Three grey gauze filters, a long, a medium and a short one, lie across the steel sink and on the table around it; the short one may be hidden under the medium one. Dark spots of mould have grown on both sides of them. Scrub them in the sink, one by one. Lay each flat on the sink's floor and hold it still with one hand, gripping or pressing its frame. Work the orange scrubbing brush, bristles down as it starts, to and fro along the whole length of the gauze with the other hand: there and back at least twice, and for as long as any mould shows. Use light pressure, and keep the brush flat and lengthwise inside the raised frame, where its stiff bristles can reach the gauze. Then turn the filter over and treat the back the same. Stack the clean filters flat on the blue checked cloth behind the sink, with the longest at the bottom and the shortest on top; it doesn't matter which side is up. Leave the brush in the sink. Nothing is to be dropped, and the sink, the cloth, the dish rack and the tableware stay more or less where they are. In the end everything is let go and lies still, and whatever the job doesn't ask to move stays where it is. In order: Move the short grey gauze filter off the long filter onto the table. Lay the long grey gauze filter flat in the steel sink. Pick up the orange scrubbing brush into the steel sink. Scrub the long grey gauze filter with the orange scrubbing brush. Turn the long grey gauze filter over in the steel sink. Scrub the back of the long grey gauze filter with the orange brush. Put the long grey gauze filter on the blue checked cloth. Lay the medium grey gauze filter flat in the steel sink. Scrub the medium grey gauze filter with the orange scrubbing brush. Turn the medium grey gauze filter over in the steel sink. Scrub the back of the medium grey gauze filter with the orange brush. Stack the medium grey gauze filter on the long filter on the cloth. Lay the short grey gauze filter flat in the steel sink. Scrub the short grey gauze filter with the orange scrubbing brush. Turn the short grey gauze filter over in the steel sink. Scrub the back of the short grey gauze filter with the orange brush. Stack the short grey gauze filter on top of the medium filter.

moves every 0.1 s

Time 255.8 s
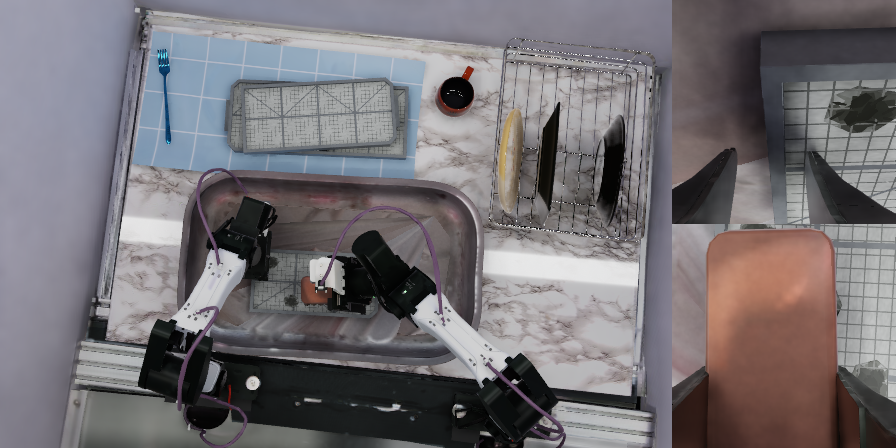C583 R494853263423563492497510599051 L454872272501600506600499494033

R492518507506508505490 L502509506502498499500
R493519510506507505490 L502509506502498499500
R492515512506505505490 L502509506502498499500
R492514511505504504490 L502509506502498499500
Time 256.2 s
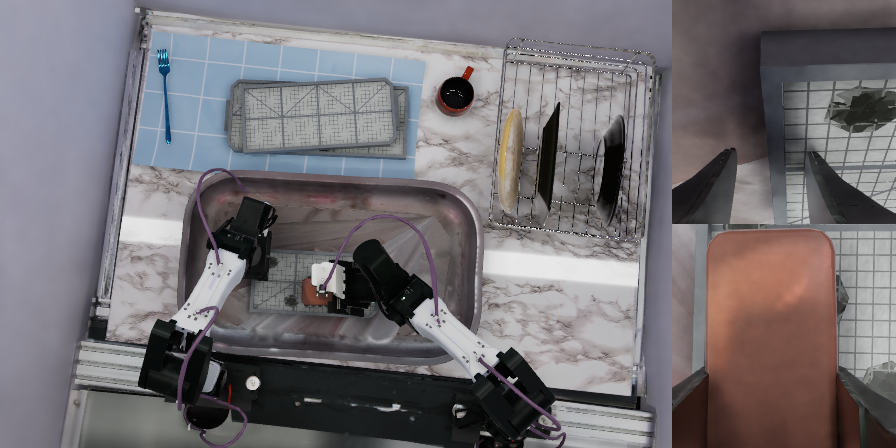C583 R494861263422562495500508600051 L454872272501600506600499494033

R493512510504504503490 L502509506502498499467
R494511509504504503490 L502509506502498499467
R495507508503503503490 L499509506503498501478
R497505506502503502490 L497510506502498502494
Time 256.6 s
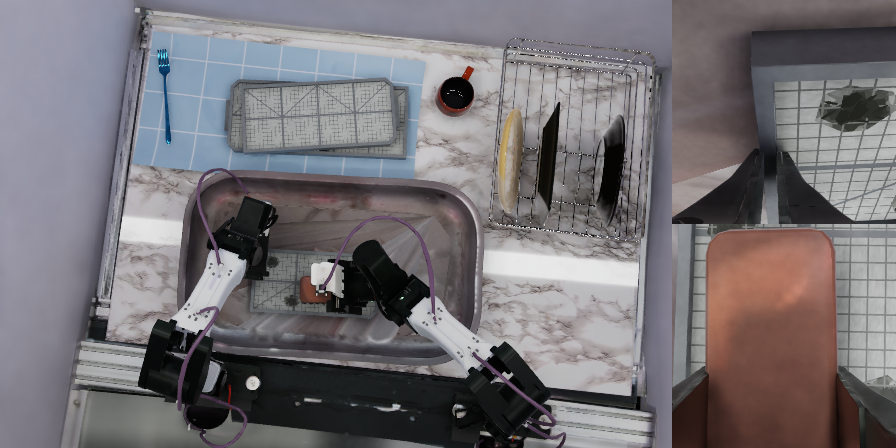C583 R493863264420560497500506600051 L455872272503600506600497495006

R498505505501503501490 L498510506502498502494
R499504504501503500490 L498509506502498502494
R499504504501503500490 L498509506502498502494
R499505504501503500490 L498509506502498502494
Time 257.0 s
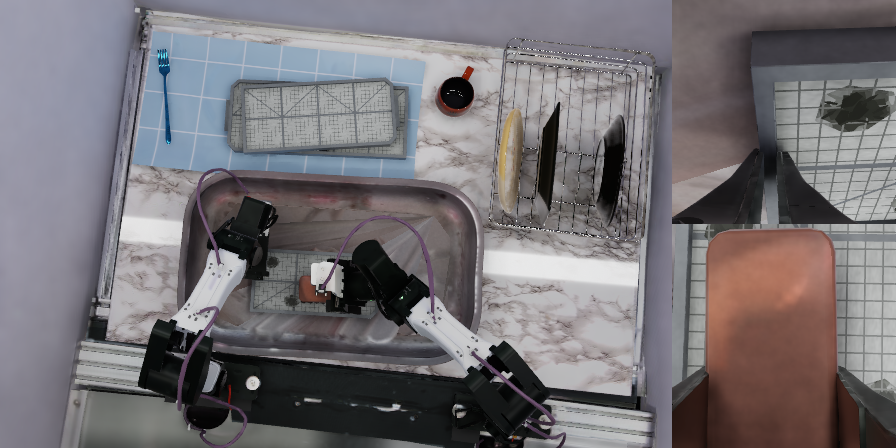C583 R492864264420560497500506600051 L455872272503600506600497495006

R500504503501503500490 L498509506502498502494
R500504503501503500490 L498509506502498501494
R500504503501503500490 L498509506502498501494
R496503501501503500490 L498509506502498502494
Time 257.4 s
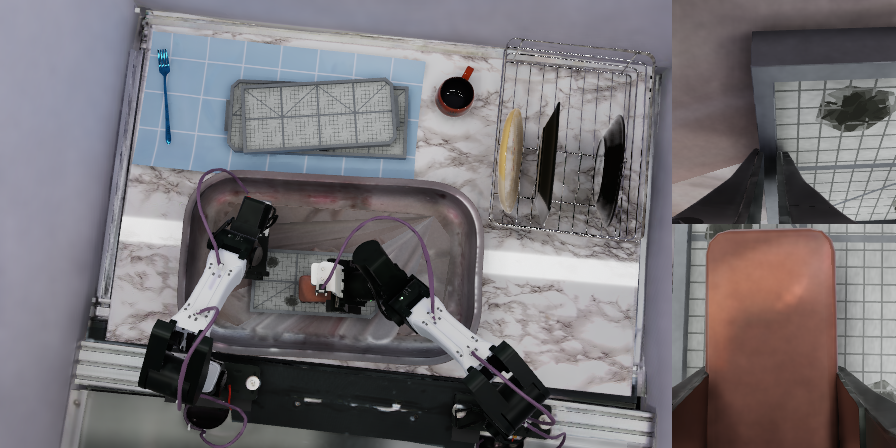C583 R492864265419559497501506600051 L455872272503600506600498495006

R493500498 L498509506502498501494
R485500496 L498509506502498501494
R479499494 L498509506502499501494
R471500491 L498509506502498501494
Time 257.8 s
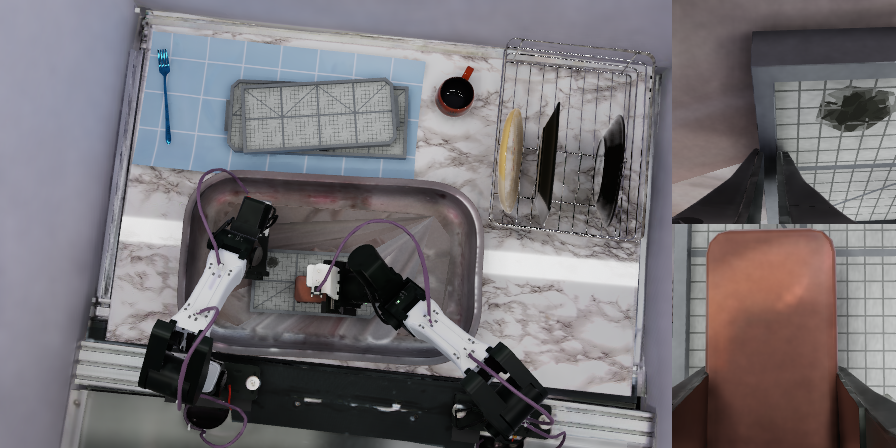C583 R489864264420559500502504600051 L455872272503600506600498495006

R467500491 L498509506502499502494
R463501493 L498509506502499501494
R462500494 L498509506502499501494
R461499497 L498509506502498501494
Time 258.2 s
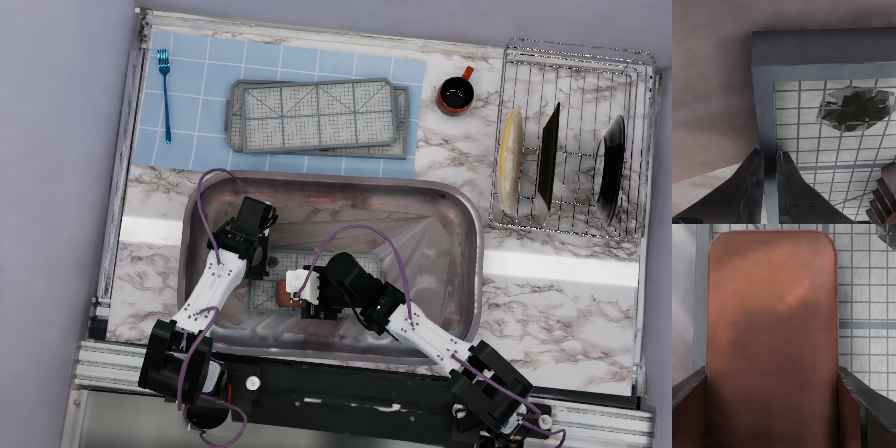C583 R479864262419559499502503600052 L455872272503600506600498495006

R461497500 L498510506502498501494
R466499500 L498510506
R471499501498502499490 L498509506
R498500499498502498490 L498509506
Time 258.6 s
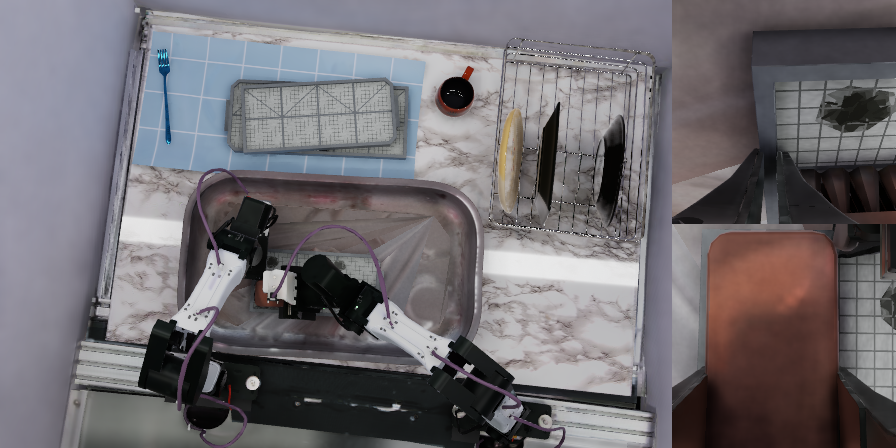C583 R469864262419559499501503600051 L455872273502600506600498495007

R520504498498502498490 L498509506
R525505497498502498490 L498509506
R538505495498501497490 L498509506
R549504495497501496490 L498509506
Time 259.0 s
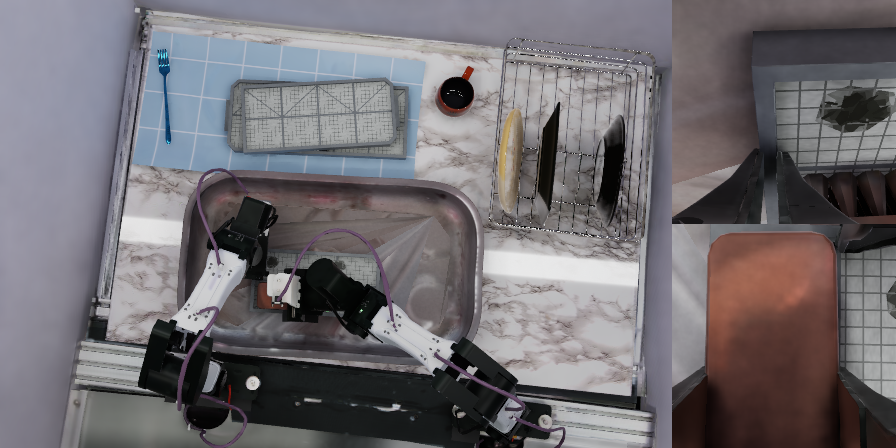C583 R472864261417556500501502600051 L455872273502600506600498495007

R545504497497501495490 L498509506
R549502497496501495490 L498509506
R550502496497501495490 L498510505
R543503494497500495490 L498509505
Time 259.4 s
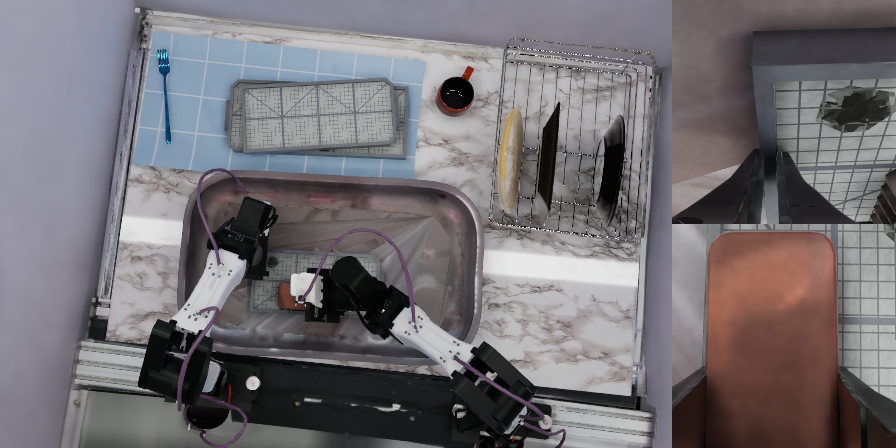C583 R483864261418557500502503600052 L455872273503600506600498495007

R548503495498501495490 L498509505
R548504496498500496490 L498509505
R541506494498500496490 L498509505
R527503497498501496490 L498509505
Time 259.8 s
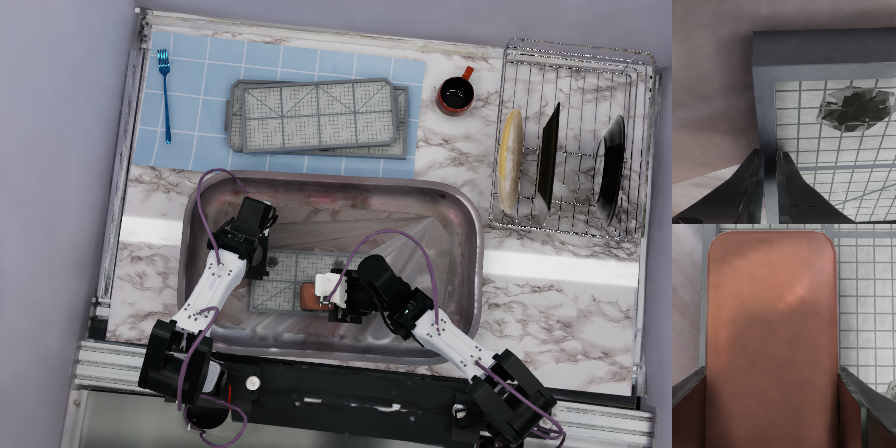C583 R493864261418557500502503600052 L455872273503600506600498495007

R509500497498500496490 L498509505
R496499498498500496490 L498509505
R487500500498500496490 L498509505
R477500504498501496490 L498509505
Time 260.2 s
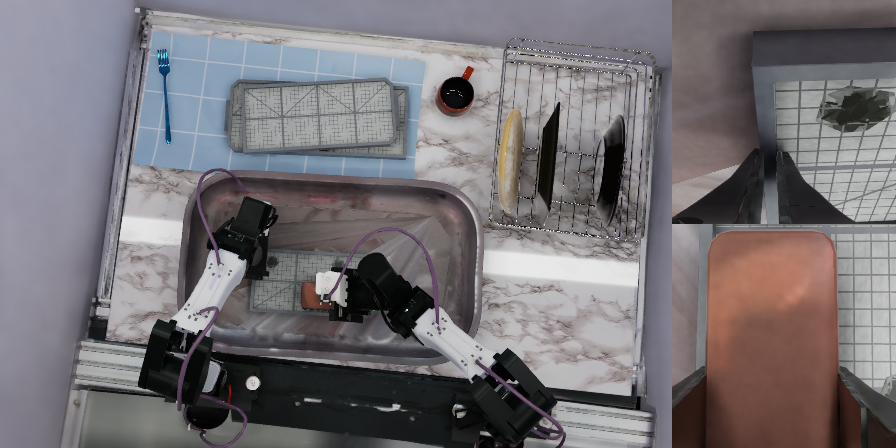C583 R492864261418558500502504600052 L455872273503600506600498495007

R467501505499501497490 L498509505
R462501504498501497490 L498509505
R460502503498502497490 L498509505
R459503503498502498490 L498510505
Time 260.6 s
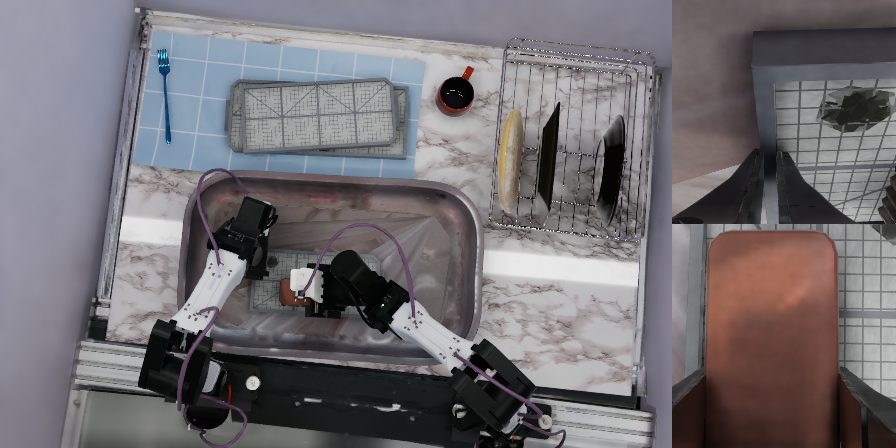C583 R481864263419558499501503600052 L455872273502600506600498495007

R459505502498502498490 L498509505
R464505501498502498490 L498509505
R468502500498503497490 L498509505
R495505497498503497490 L498509505
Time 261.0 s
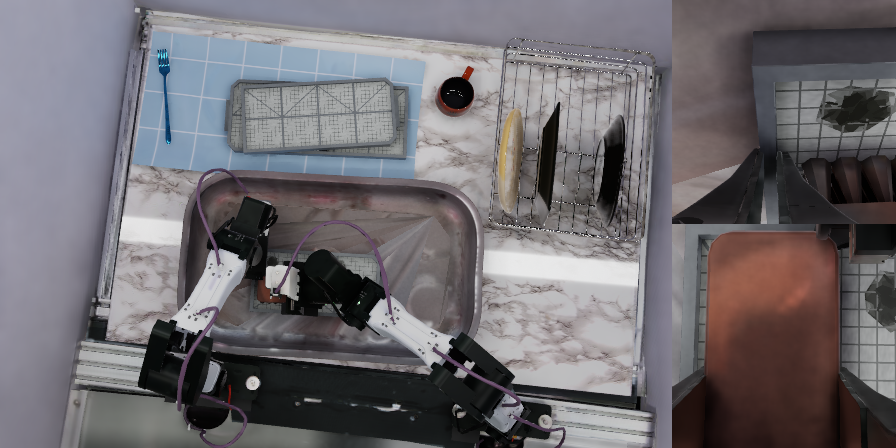C583 R471864264419558499502503600052 L455872273502600506600498495006

R518507496498502497490 L498510505
R519506496 L499509505
R533506495498501498490 L499509505
R545506492497501496490 L499509505
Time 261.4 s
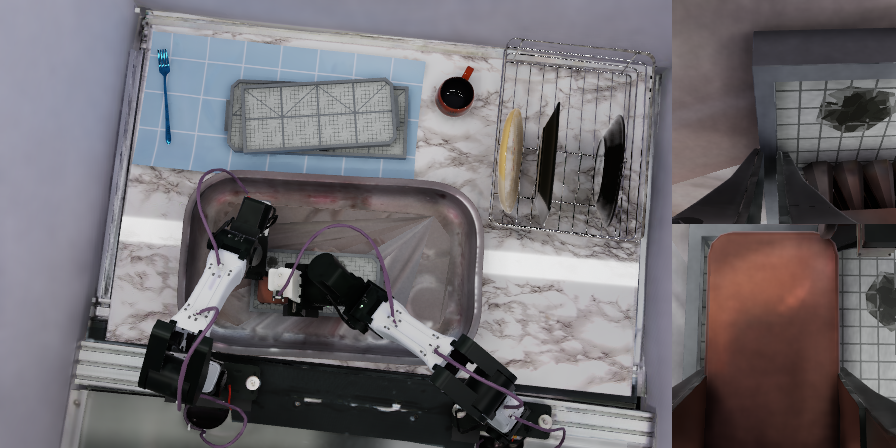C583 R472864263417556501502502600051 L455872273502600506600498495006

R544506492496501495490 L498509505
R549505495497501494490 L498509505
R550505496497500494490 L499509505
R544505495497500494490 L498509505
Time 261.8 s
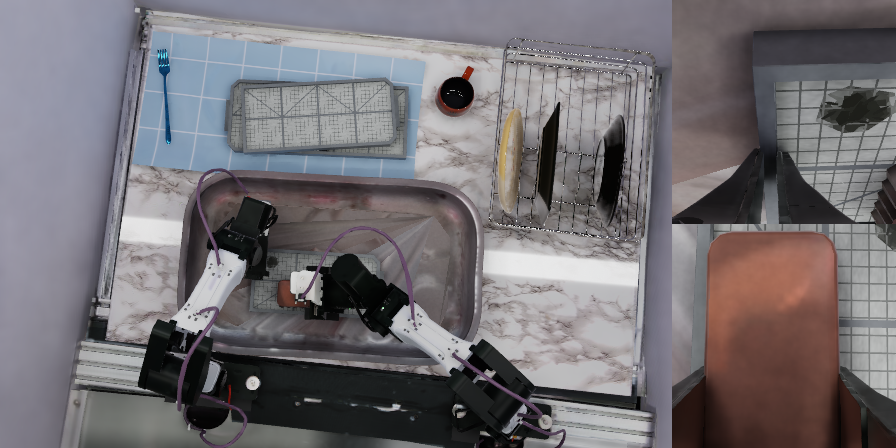C583 R483864262417556500501502600052 L455872273502600506600498495006

R549507496497501494490 L498509505
R551507495497501495490 L499509505
R544507494497501495490 L499509505
R530505499497501495490 L499509505
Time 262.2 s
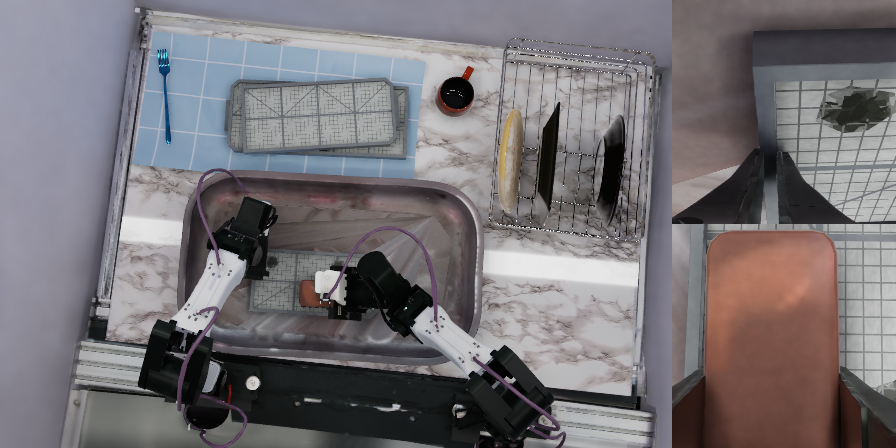C583 R493864262417556500502502600052 L455872273502600506600498495006

R512503503497501495490 L498509505
R500504510497501495490 L498509505
R492504517497501495490 L499509505
R484504527498501496490 L499509505
